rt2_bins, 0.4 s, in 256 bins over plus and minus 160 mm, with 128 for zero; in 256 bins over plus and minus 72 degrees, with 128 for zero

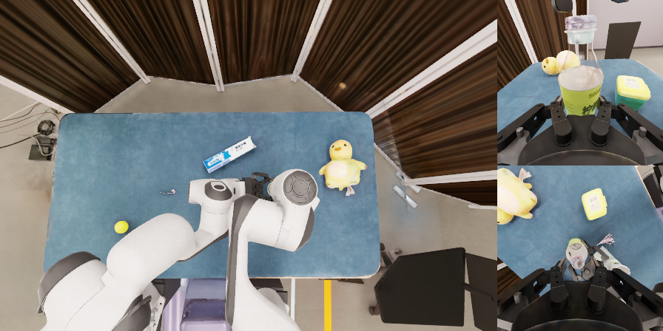R 458 -248 236, 0 0 -100, -83 56 0, 48. L 469 -248 97, 10 -92 -39, -100 -9 -5, 55. Camera 435 -140 1048, 13 0 -99, 7 -100 1

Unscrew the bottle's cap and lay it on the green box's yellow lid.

0 128 128 124 128 128 128 111 128 129 129 128 128 128 209
